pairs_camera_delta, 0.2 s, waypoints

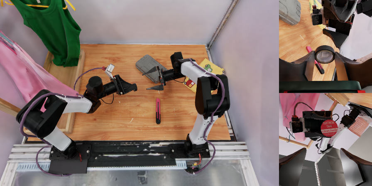R 38 -59 781, -95 23 23, 26 96 12, 72. L -35 -35 794, 87 -40 30, 33 2 -94, 41. Camera 844, 2 -47 -88

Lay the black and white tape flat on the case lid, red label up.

R: position x=-1 y=+0 z=-2 rotation rx=-1.5 ry=-1.3 rz=+0.6 grip=-1 | L: position x=-2 y=-8 z=-8 rotation rx=+2.0 ry=+0.9 rz=-1.2 grip=-14
